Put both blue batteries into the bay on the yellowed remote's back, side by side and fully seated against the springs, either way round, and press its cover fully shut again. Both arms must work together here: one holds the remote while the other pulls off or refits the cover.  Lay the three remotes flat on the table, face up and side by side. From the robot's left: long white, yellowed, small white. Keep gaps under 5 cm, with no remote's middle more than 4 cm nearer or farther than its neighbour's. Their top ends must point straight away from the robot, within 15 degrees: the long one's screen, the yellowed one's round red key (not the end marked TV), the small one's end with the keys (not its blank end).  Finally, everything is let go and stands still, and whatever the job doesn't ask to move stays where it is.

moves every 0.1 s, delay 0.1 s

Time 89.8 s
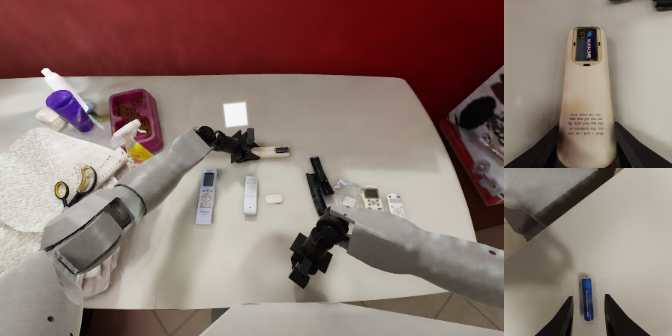C565 R528692260473587458418502557025e637617236 L501701361582557508506505400044e419624266 E500565

R497499496501498501500
R498498497
R498499501
R498501504
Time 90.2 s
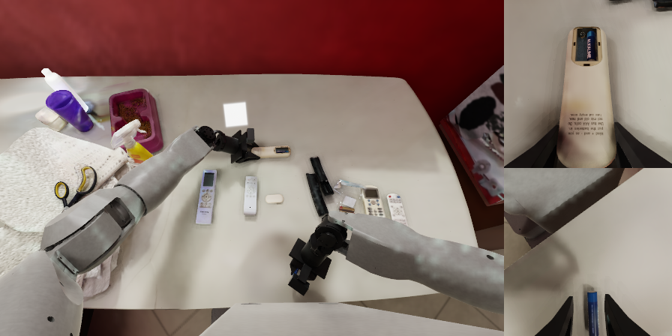C565 R528694257473587458417501555025e637618235 L501701361582557508506505400044e419624266 E500565

R498502505
R499501505
R499498504
R499495505
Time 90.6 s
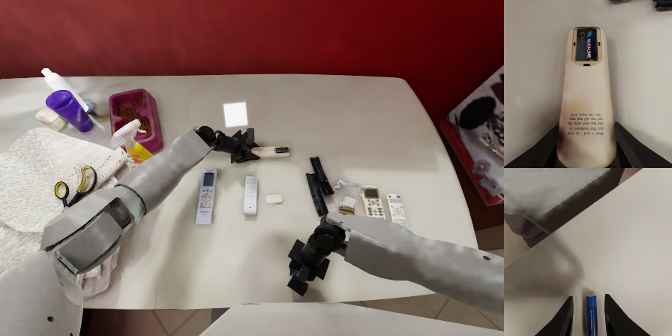C565 R527696257473587458417501555025e636618235 L501701361582557508506505400044e419624266 E500565

R498495505
R498495505e498501499
R499496504
R499497502
hold
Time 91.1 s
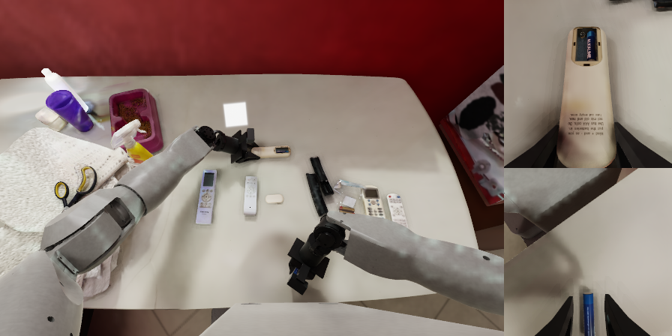C565 R527695258473587458417500555025e636619235 L501701361582557508506505400044e419624266 E500565

R500498501
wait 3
R501505503500498500500
R502509505
R501508506500498500500
R500507502
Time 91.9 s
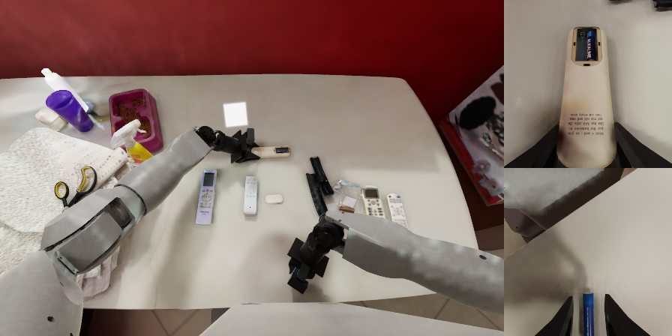C565 R527697258473586457415500553025e635619235 L501701361582557507506505400044e419624266 E500565

R499506499
R499506499
R500505500
R500505500
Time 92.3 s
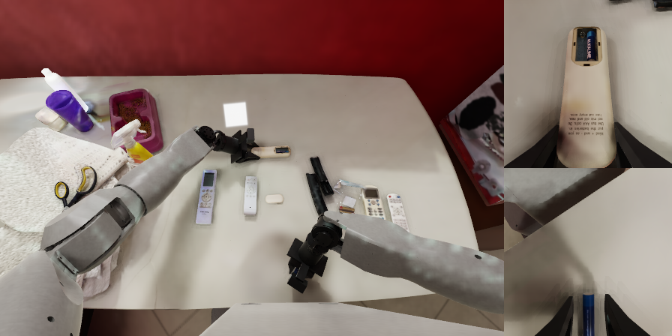C565 R528699258474587457415500552025e634620235 L501701361582557507506505400044e419624266 E500565

R500506500
R499504500
R499502500
R499502500
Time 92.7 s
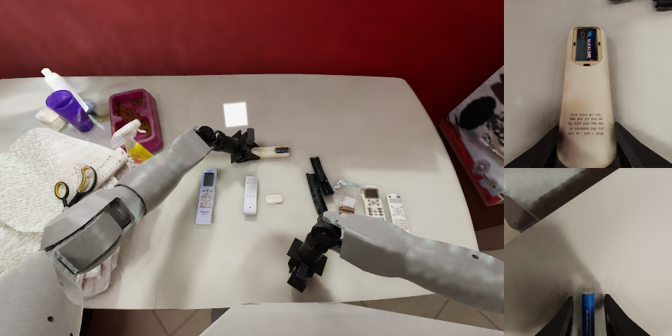C565 R528701259474587457415500552025e634621235 L501701361582557507506505400044e419624266 E500565

R499502500500500500475
R500501499500500500475
R496500501501501502488
R496500501501501502492
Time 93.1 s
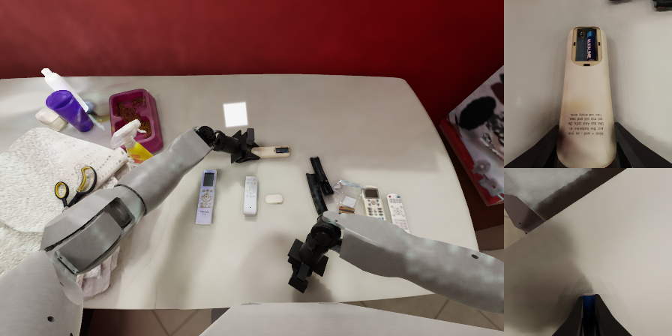C565 R529701258476587456414502551009e634621235 L501701361582557507506505400044e419624266 E500565

R496501502501502502492 L498501499
R496500502501501501492
R497501501
R498500501
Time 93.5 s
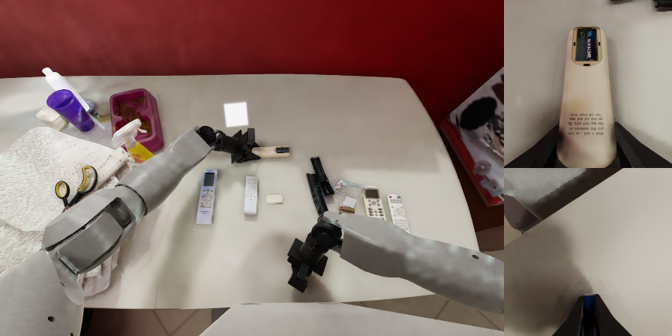C565 R528701258475587457415501552009e634621235 L502701361582557507506505400044e419624266 E500565

hold
hold
R500476506500502501492
R501452512
R501457523499505503492
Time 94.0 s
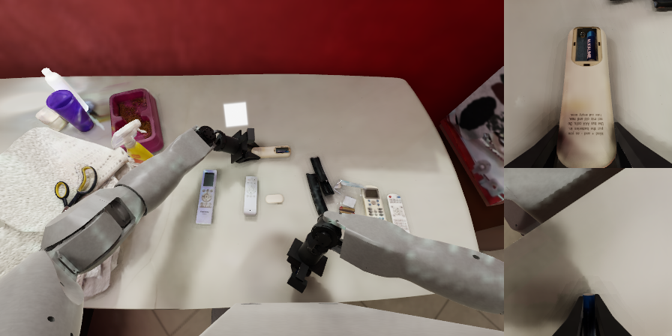C565 R527697258473586456415501553009e634620235 L502701361582557507506505400044e419624266 E500565

R501477538500508503492
R501491540499509502492
R500494523498505501492
R498495523498505501492
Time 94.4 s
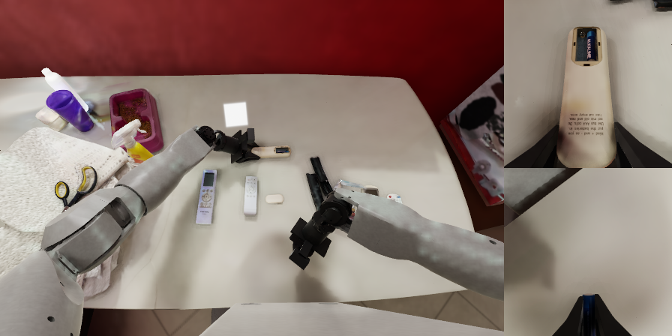C565 R526688271465584460421497562009e636618238 L502701361582557507506505400044e419624266 E500564

R499495530498507502492
R499495538498509503492
R501495529499506502492
R500496526498506502492
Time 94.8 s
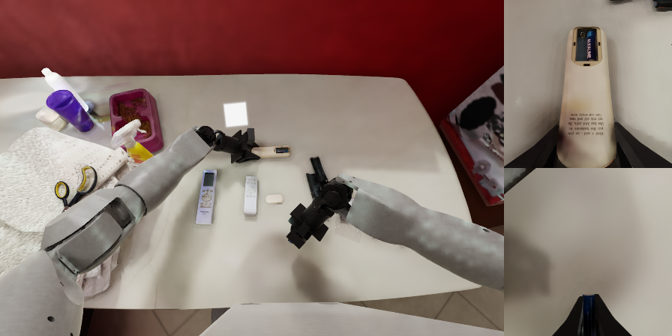C565 R525688283457582462428495570009e633619241 L502701361582557507506505400044e419624266 E500564

R499496529497507503492
R497495535498508504492
R500495527499506502492
R500494527499506502492
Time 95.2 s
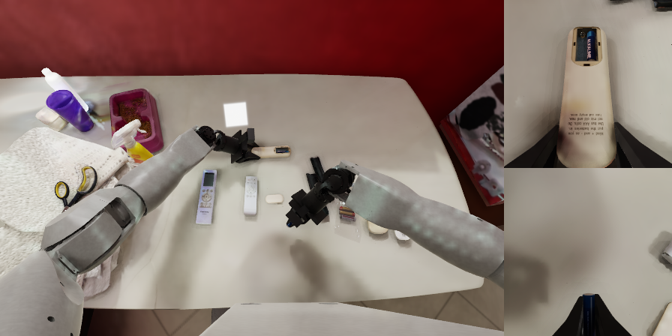C565 R524688294450579465437494577009e630620244 L502701361582557507506505400044e419624266 E500564

R499495531498507503492
R497496536497508504492e486507508
R498495527498506502492e489506505
R498494525499506503492
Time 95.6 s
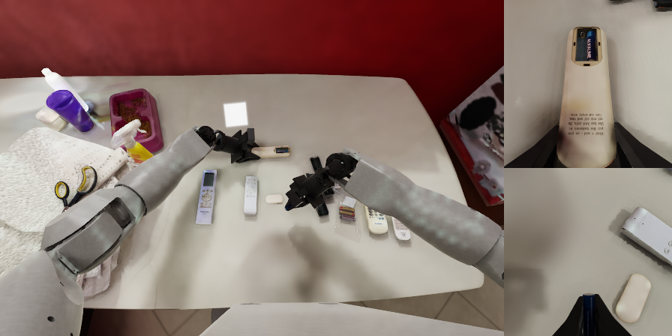C565 R523687307443576469446493584009e627622246 L502701361582557507506505400044e419624266 E500564

R497496526498506503492
R498497535497508503492
R499496525498506503492
R498492528499506503492
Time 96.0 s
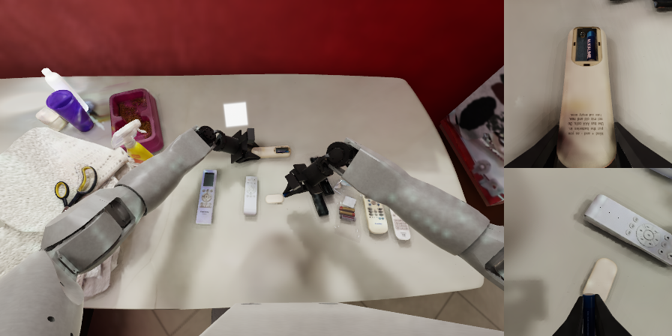C565 R522687317437573473455493589009e622624249 L502701361582557507506505400044e419624266 E500564

R499494531498507503492
R499495538497509504492
R497493526498506503492
R497493526499505503492
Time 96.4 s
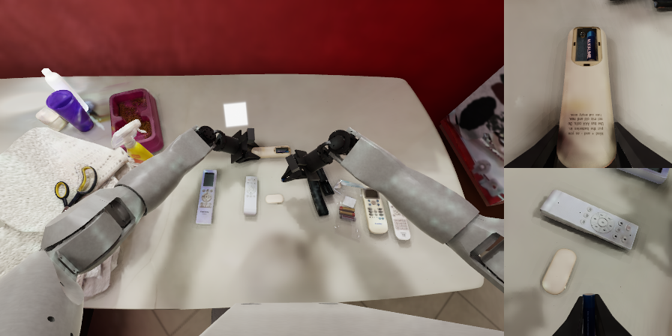C565 R521687330431570480465493594009e617625253 L502701361582557507506505400044e419624266 E500564

R497494531498507504492
R498495537498509504492
R498493526499505503492
R497492526499505503492
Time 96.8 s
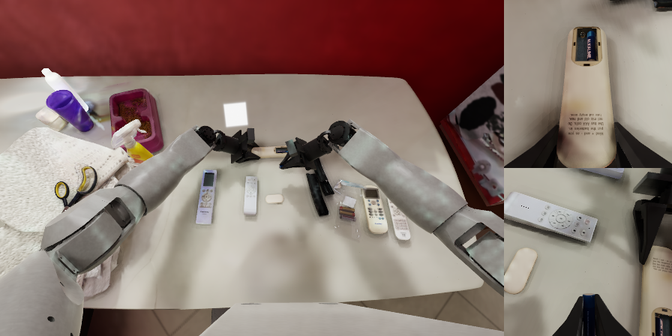C565 R520687340427566485475494597009e612626257 L502701361582557507506505400044e419624266 E500564

R498493532498507503492
R497494538497509504492
R497492527498505503492
R497495523499504503492
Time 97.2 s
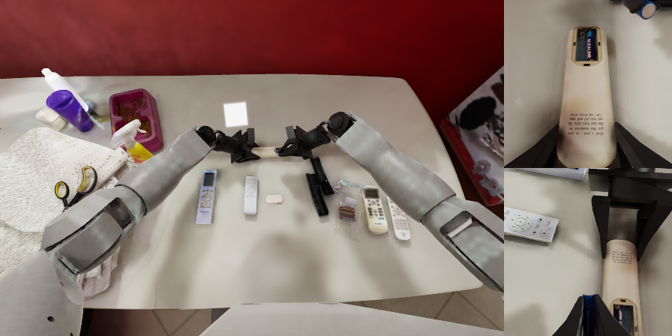C565 R518686354423563492486495599009e605627262 L502701361582557507506505400044e419624266 E500564

R498499522499505503492
R499502520498505503492
R498499515499503502492
R499500508
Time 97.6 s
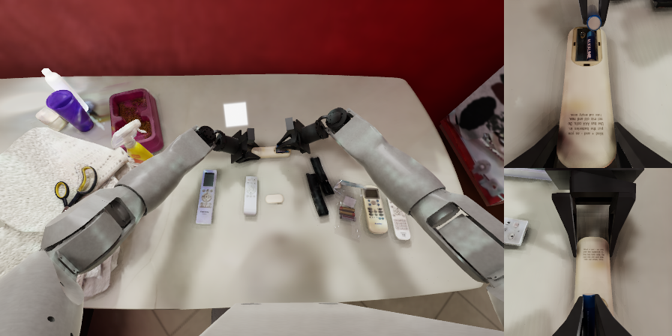C565 R518688361421561497493497600009e600627265 L502701361582557507506505400044e419624266 E500564

R500501502
R501503499
R502504498
R501502498
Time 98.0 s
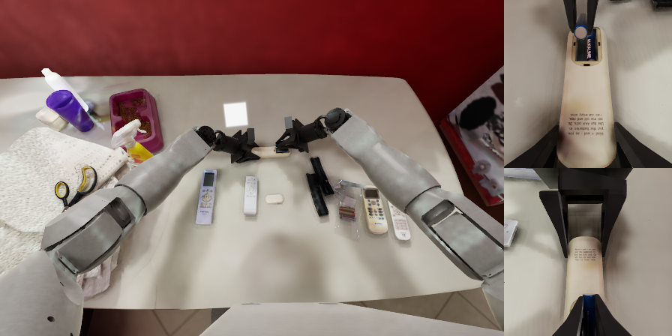C565 R517690363420560498495496600009e598627266 L502701361582557507506505400044e419624266 E500564

R500502500
R501502502
R501502502
hold
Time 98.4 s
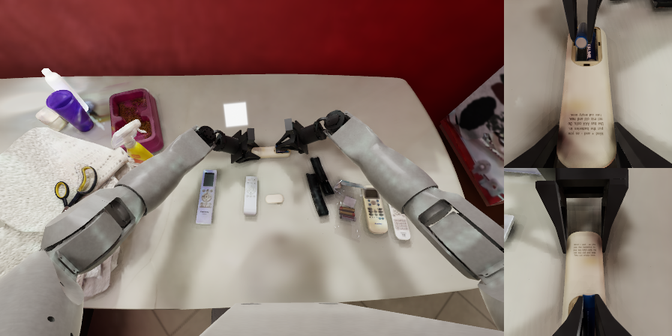C565 R517692363420560498495496600009e597627267 L502701361582557507506505400044e419624266 E500564

R500495501
R500494501
R501494501
R502496501
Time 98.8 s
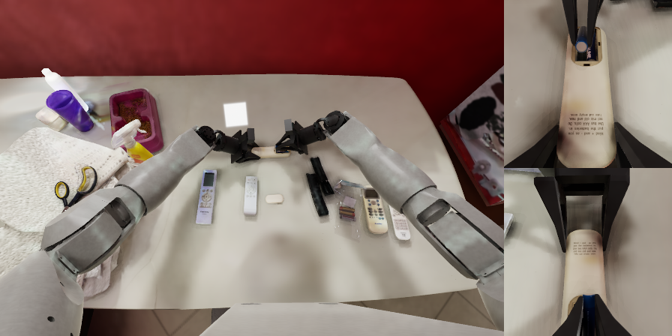C565 R517693363420560498495496600009e596627267 L502701361582557507506505400044e419624266 E500564

R501497500
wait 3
R503500500
R506501500500499500492
R505501500
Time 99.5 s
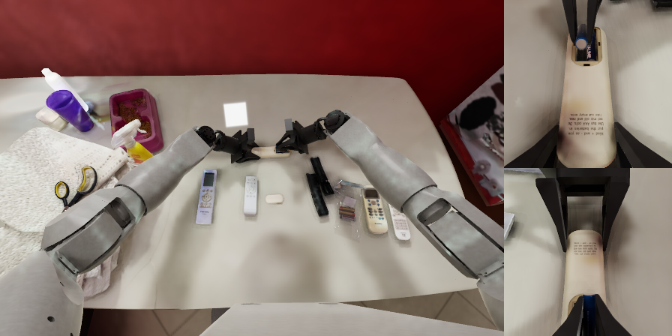C565 R517692363420560497494496600009e597627267 L502701361582557507506505400044e419624266 E500564

R502500501
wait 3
R497500500
R495502501
R496504501
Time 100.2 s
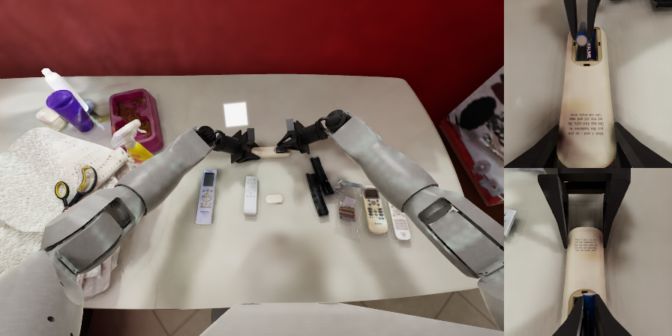C565 R519693363420560497493496600009e597627267 L502701361582557507506505400044e419624266 E500564

R496505500
R497505500
R499506500
R499503500
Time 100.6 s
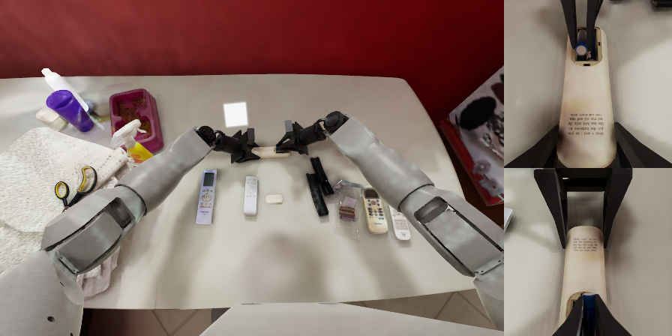C565 R518695363420560497493497600009e595627268 L502701361582557507506505400044e419624266 E500564

hold
hold
hold
R499500500500500500514
R499500500500500500507
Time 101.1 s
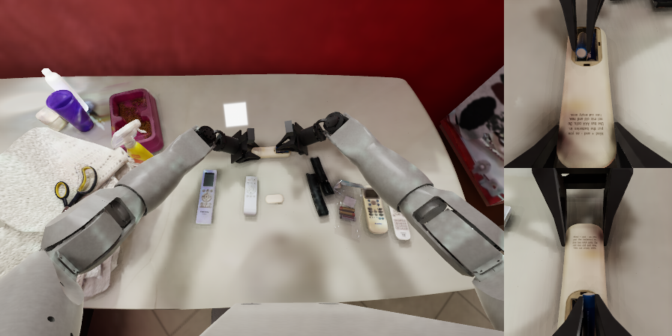C565 R518695363420560497494497600010e595627268 L502701361582557507506505400044e419624266 E500564

hold
hold
hold
hold
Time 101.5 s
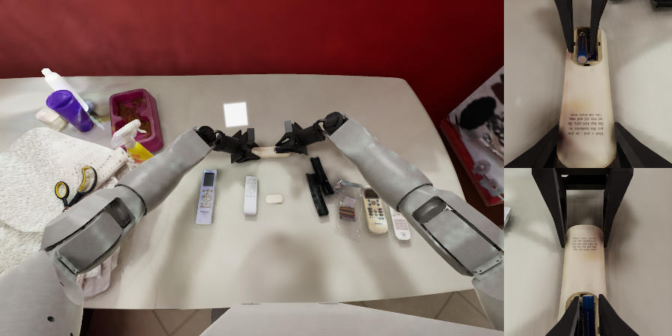C565 R517695363420560497494496600016e595627268 L502701361582557507506505400044e419624266 E500564

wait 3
R501493499
R502487498
R503487498504494498485
R505491499509489496485
R505494502512487496500
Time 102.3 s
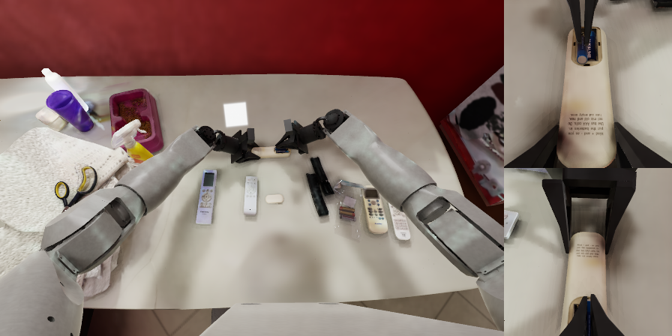C565 R517692363421561495488492599001e597626268 L502701361582557507506505400044e419624266 E500564

R505494503512487496500
R503494503512487496500
R503494502512486496500
R504494502512487495500
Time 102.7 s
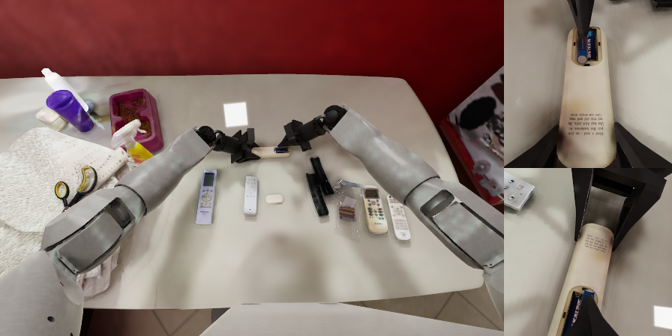C565 R519692363426566492471479593000e598624271 L502701361582557507506505400044e419624266 E500564

R504494503512487495500
R504494502512487496500
R503494502512487496500
R502495501512487496500
